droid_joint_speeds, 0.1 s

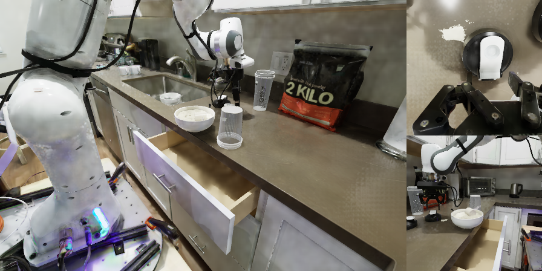R joints -7 26 17 -102 -20 134 73, 679 79 61, 14 -10 -98, 77 64 4, 61. Camera -10 -486 380, 56 66 -49, 76 -64 1

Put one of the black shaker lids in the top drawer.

[0.02, 0.06, -0.01, 0.07, -0.02, -0.06, 0.01, 0.31]
